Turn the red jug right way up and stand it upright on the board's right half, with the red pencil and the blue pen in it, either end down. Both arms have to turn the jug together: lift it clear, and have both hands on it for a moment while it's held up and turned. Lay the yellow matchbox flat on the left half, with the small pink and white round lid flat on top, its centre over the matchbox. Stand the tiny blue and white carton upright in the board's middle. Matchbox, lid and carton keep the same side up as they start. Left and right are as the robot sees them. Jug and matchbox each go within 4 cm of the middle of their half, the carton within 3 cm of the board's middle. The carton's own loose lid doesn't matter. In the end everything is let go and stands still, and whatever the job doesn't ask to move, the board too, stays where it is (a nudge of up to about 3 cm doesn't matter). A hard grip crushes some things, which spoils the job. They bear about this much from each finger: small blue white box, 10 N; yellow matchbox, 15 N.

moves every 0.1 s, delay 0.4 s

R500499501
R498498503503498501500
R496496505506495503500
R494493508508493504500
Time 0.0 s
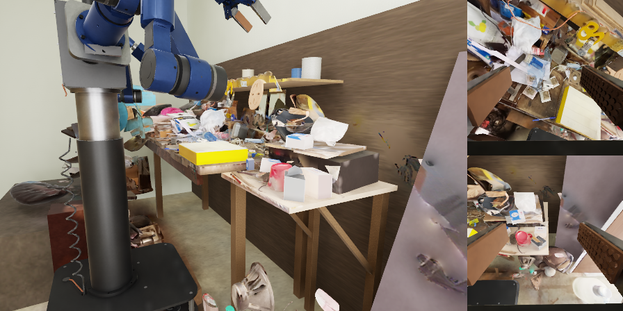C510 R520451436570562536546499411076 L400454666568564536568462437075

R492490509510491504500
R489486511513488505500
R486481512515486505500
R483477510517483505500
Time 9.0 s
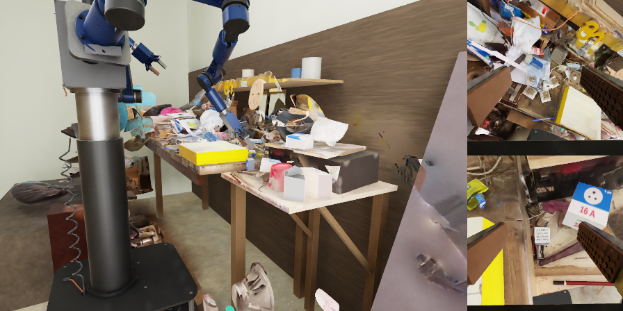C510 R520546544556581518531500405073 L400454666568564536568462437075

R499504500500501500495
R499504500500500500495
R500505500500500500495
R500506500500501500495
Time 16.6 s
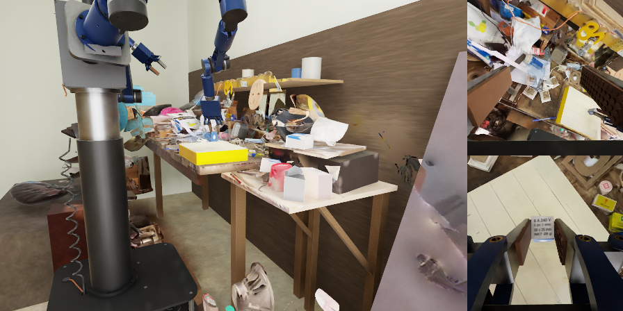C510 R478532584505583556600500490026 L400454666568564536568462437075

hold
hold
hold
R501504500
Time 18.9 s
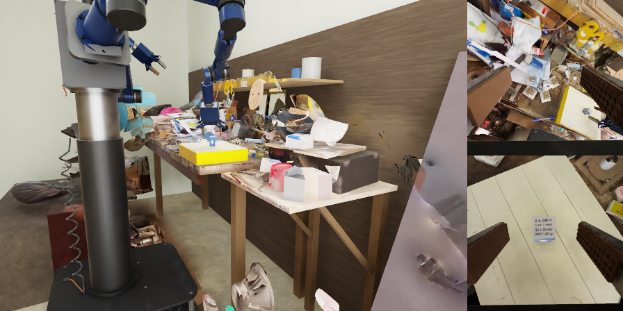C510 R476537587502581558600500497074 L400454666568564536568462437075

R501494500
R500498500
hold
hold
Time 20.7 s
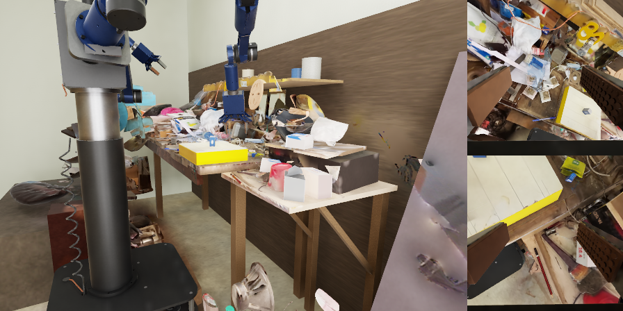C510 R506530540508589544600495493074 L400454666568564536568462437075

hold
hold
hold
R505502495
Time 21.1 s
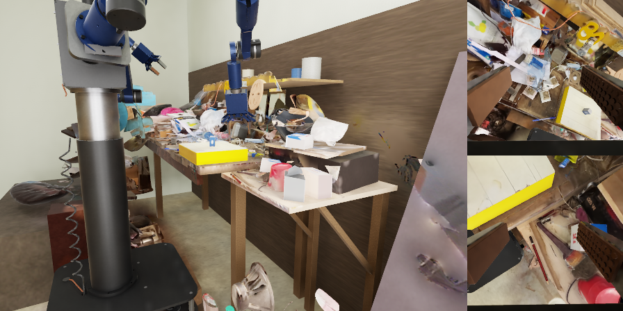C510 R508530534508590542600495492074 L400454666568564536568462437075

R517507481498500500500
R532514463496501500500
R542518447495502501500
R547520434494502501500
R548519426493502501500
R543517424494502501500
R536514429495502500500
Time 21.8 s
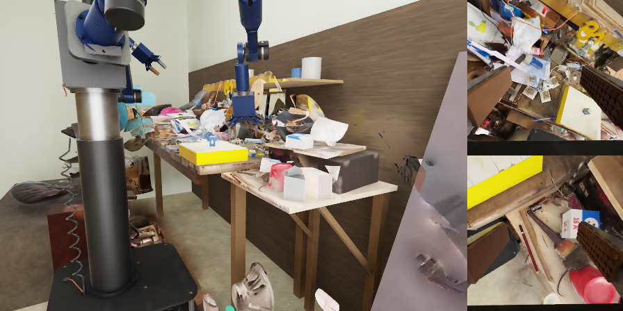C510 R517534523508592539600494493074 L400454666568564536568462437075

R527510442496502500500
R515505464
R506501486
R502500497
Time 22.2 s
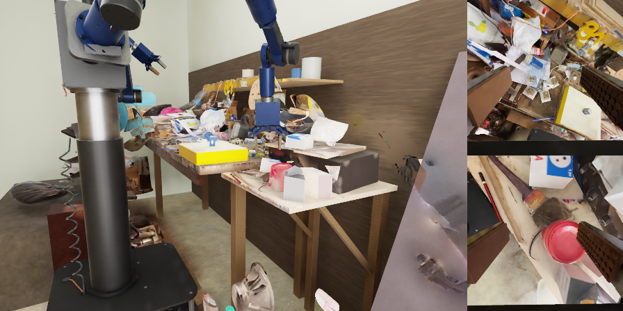C510 R535541493507595530600495493074 L400454666568564536568462437075

hold
hold
hold
L500499501
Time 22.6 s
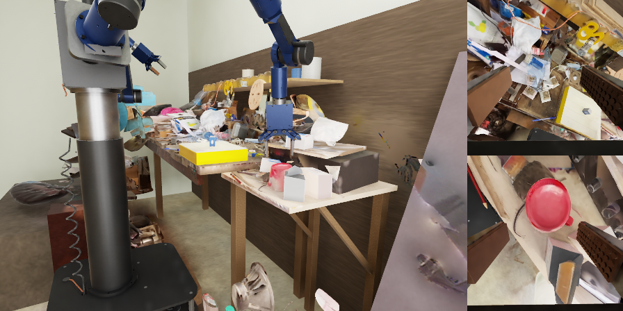C510 R541543481508596528599494491074 L400454666568564536568462437075

L500497504499499500500
L500494507498497500500
L500491510498496501500
L501488512498495501500
L503486514497494501500
L507483513496494501500
L511482512495494502500
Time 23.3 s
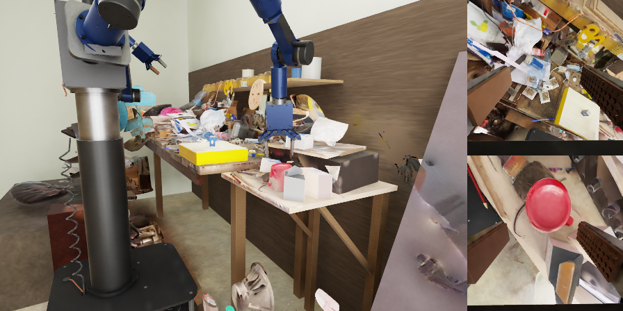C510 R541543481508596528599494491074 L401452668567564537570461440075

L516482510494494502500
L523483506493493502500
L530486501492493503500
L537491496491493503500
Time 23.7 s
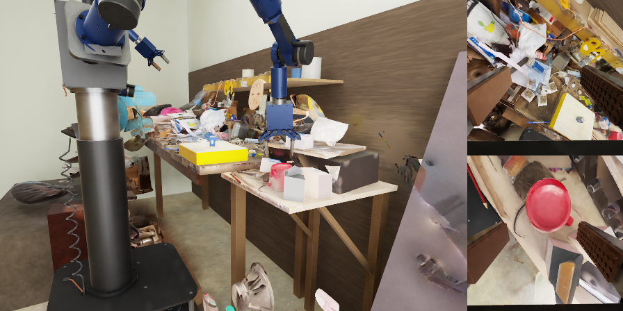C510 R541543481508596528599494491074 L403445673564567538575458449075

L544497492489493504500
L550506486487493505500
L555515480486492505500
L557526474485491506500
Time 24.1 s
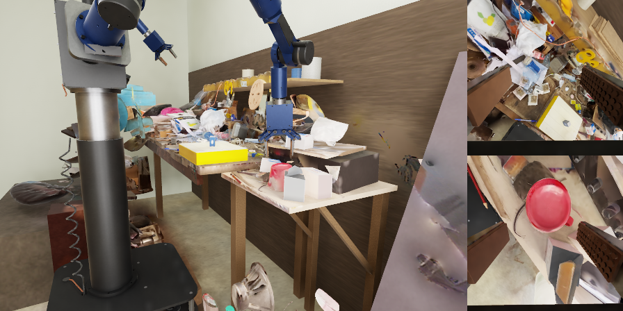C510 R541543481508596528599494491074 L414438675559573536580453463075

L559537469484490507500
L558546464483490507500
L554555459482489508500
L549563456482488509500
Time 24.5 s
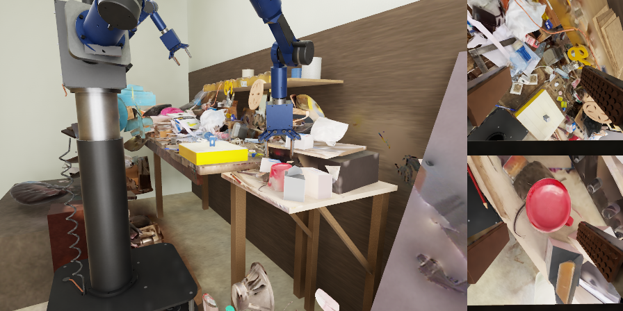C510 R541543481508596528599494491074 L436441668551582527586452484075

L543569453483487509500
L536572451483487510500
L529572450484487510500
L522569451486487509500
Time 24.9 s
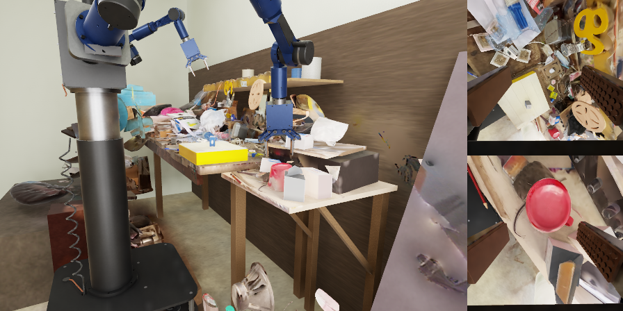C510 R541543481508596528599494491074 L460461652540591511591459512075

L515565454487488509500
L510558458488489509500
L505550463490490508500
L503540469492492506500
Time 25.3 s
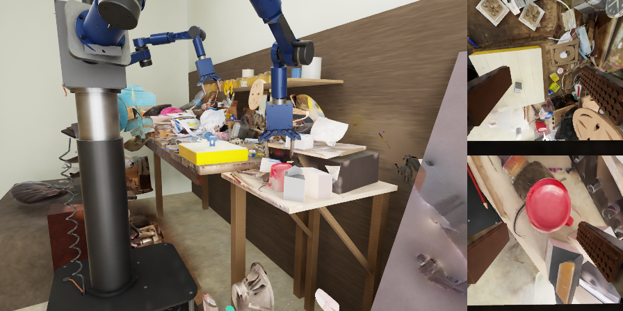C510 R541543481508596528599494491074 L475490632527596495589477539075

L501529477494494505500
L500517487497497503500
L500507495
L500502499
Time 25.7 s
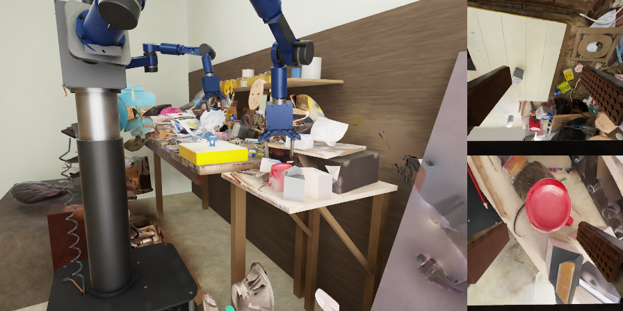C510 R541543481508596528599494491074 L479512616518597482583495556075

hold
hold
hold
L507503496499498499500
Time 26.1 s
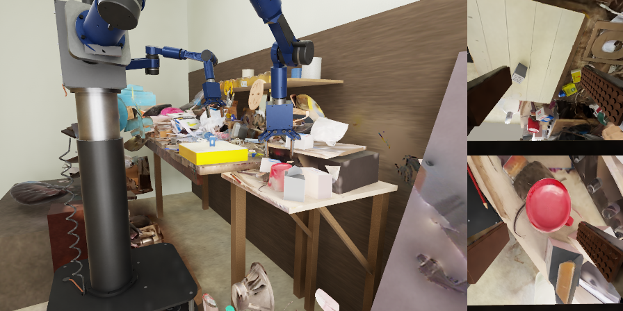C510 R541543481508596528599494491074 L479518611515597479581500559075

L527514488495495496500
L551527480491492493500
L566538477489488491500
L571545477489485490500
L567548482489484490500
L557547488491485491500
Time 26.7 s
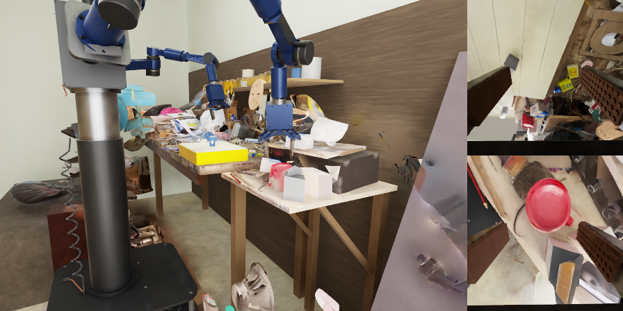C510 R541543481508596528599494491074 L489522608521594475577500564075

L541539494494487493500
L523525496497492496500
L507511498499497498500
L501502499
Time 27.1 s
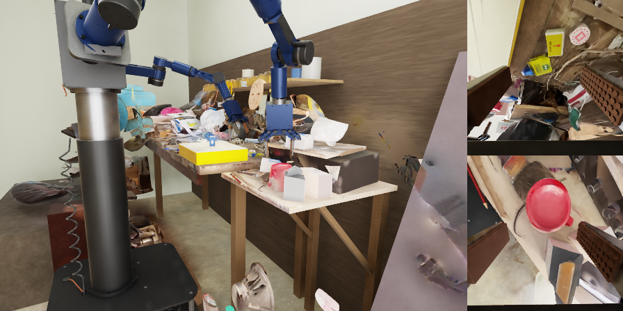C510 R541543481508596528599494491074 L518539601542585468561500579075

hold
hold
hold
L500502500501500501495
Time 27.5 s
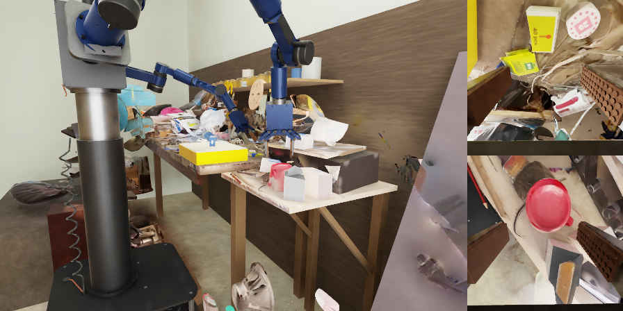C510 R541543481508596528599494491074 L527548600550581469552500585075

L500503500501501502495
L500503499501501502495
L500504499501500501495
L499504498501501501495
L499504499501501502495
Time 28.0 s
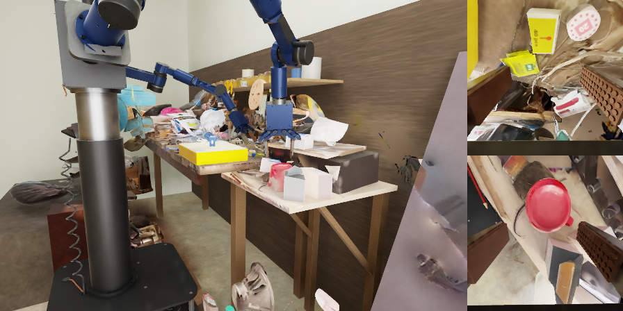C510 R541543481508596528599494491074 L527549600549581469553500585073

L500504499501500502495
L500504498501500501495
L499504499501501501495
L499504499501501502495
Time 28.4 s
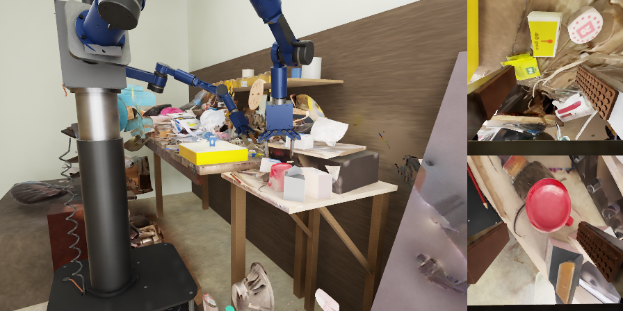C510 R541543481508596528599494491074 L527550600547583470553500585067

L500504499501501502495
L500503499501501501495
L500506499500500501495
L500508499500500501495
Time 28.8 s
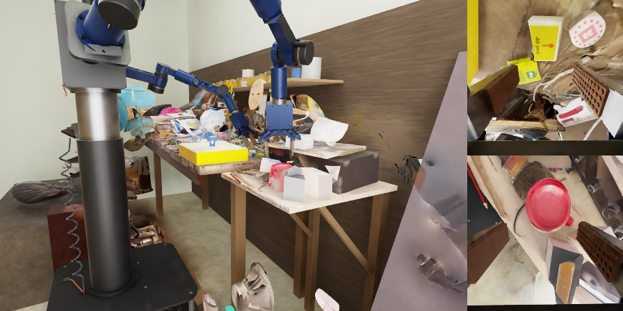C510 R541543481508596528599494491074 L526552599545584471554500584061

L500509499500500500495
L500509500500500500495
L500508500500500500495
L500508499
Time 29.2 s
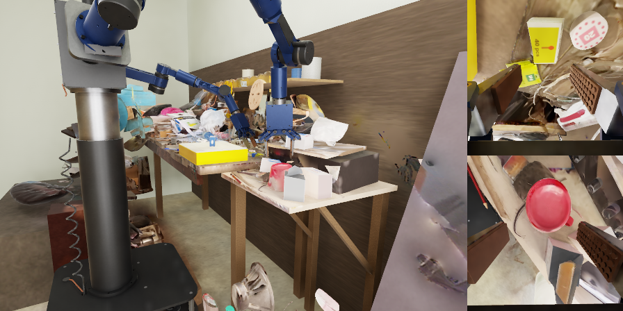C510 R541543481508596528599494491074 L527554599543586472555500584055

L499509499
L500509499
L500505500500500500495
L499501500500500500495
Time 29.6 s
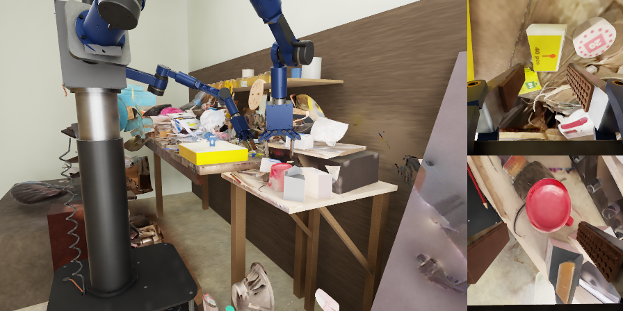C510 R541543481508596528599494491074 L526557599543586472555500584049

L500500500500500500495
L500500501500500500495
L500500500500500500495
L500500500500500500495
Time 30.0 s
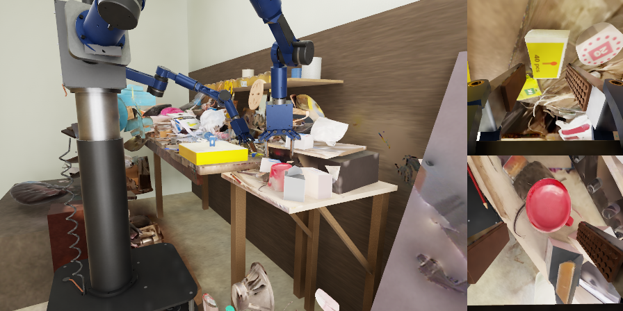C510 R541543481508596528599494491074 L527560599543586472555500584046

L500500500500500500495
L500500500500500500495
hold
hold
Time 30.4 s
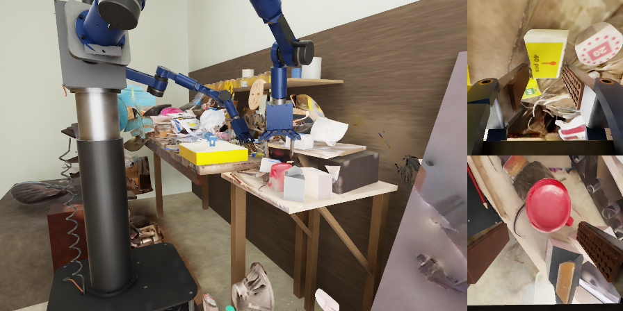C510 R541543481508596528599494491074 L527560599543586472555500584040

hold
hold
hold
L500501500
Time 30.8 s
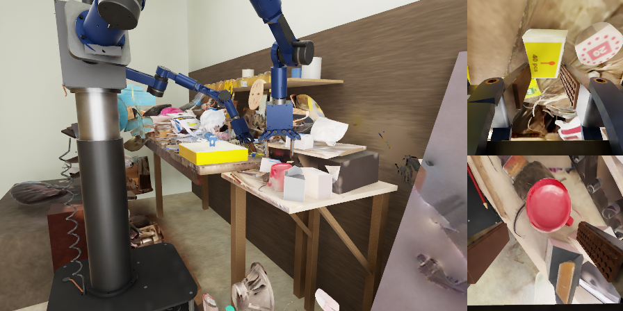C510 R541543481508596528599494491074 L527560599544585472555500584035

L500501500500500500495
L500501500500500500495
L500495500500500500495
L500489500500500500507
L500487501
L501487501
L501486500
L501486500
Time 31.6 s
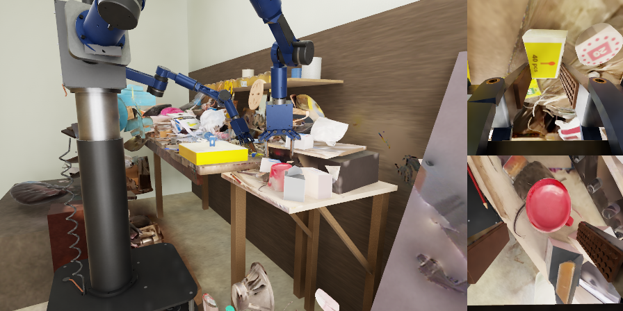C510 R541543481508596528599494491074 L526559599543586472554500584034

L501486501
L500487501
L500487501
L501486500
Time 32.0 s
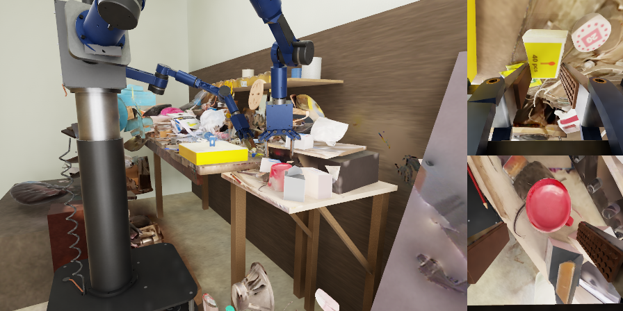C510 R541543481508596528599494491074 L527553599543586472554500584034

L501486500
L501487501
L501487501
L500486500
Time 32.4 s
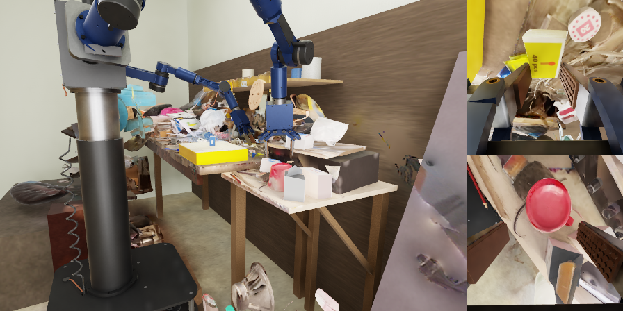C510 R541543481508596528599494491074 L526548599543586472554500584034

L500486500
L501486500
L501487500
L501487501
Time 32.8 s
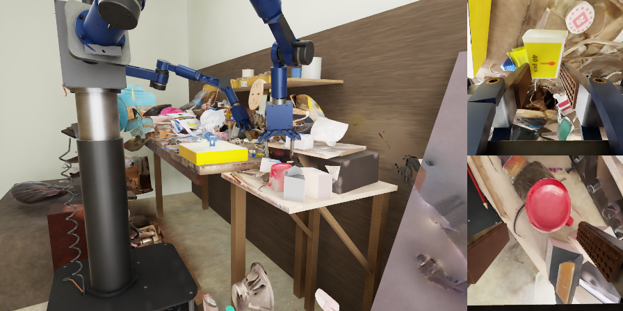C510 R541543481508596528599494491074 L527542599543586472554500584034

L500492501
L500497500
hold
hold
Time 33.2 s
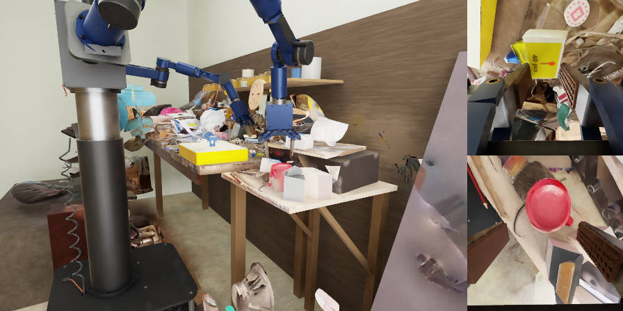C510 R541543481508596528599494491074 L527537599543586472555500584034

hold
L499501501
L493503503501499501500
L486504506501497502500
L479505508501496503500
L473507510502495503500
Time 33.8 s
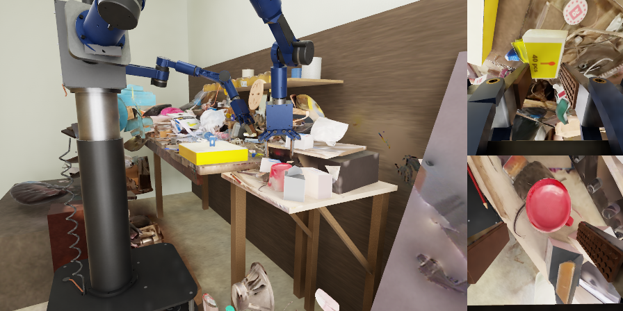C510 R541543481508596528599494491074 L526535599543586472555500584034

L468506512503494503500
L463505512502494502500
L460503511502494501500
L458501511502493501500
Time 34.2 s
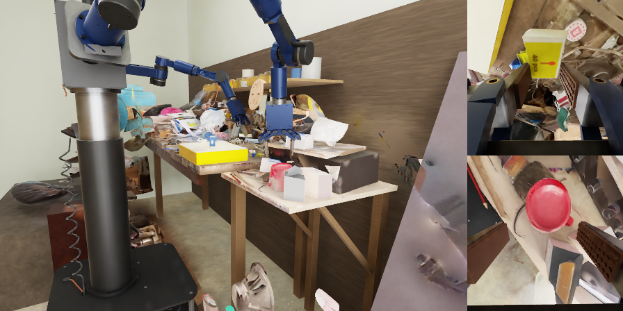C510 R541543481508596528599494491074 L519537601542587475550501586034

L457498508501493499500
L457496505501494498500
L458495503500495498500
L461493500499495497500
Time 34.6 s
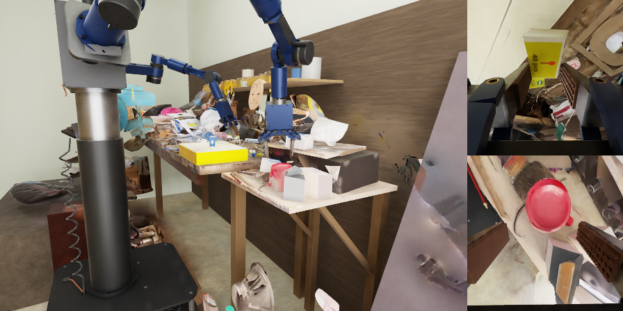C510 R541543481508596528599494491074 L503539605541589482541500591034

L463492498499495497500
L468492496499497497500
L474493495498498498500
L480494496498498498500
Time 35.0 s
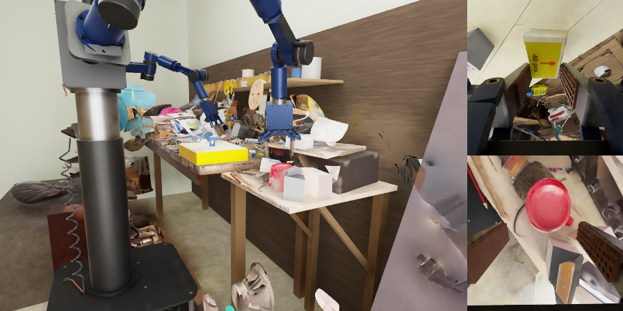C510 R541543481508596528599494491074 L485537606545588486532499595034

L489496498
L496499499
hold
hold
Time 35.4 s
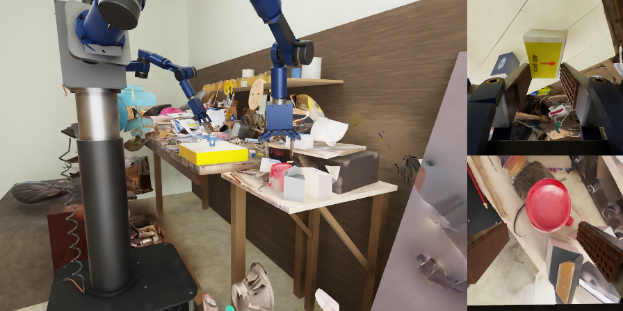C510 R541543481508596528599494491074 L473534604549586486527500596034

hold
hold
L500505500
L501510501
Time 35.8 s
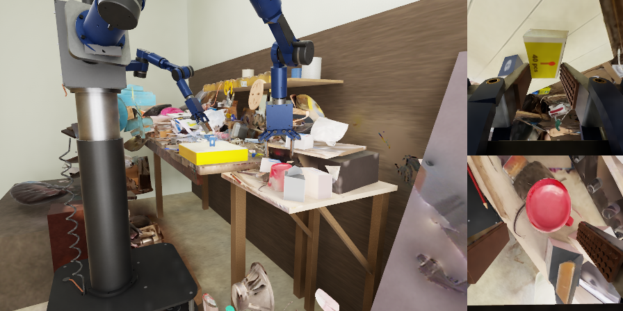C510 R541543481508596528599494491074 L471534604550586486527500596034

L501513501
L500513500
L500513500
L500512500
L499512499
L499513499
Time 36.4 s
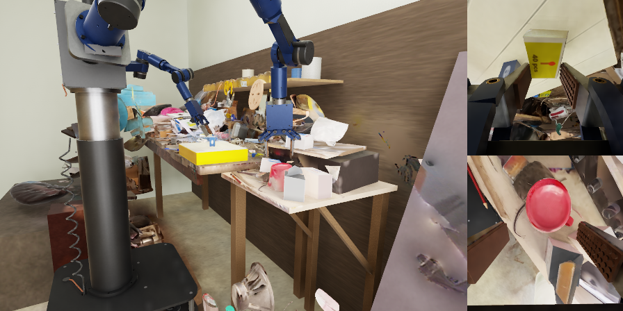C510 R541543481508596528599494491074 L471538604550586486527500596034

L500511500
L500508500
L500504500
L499502500
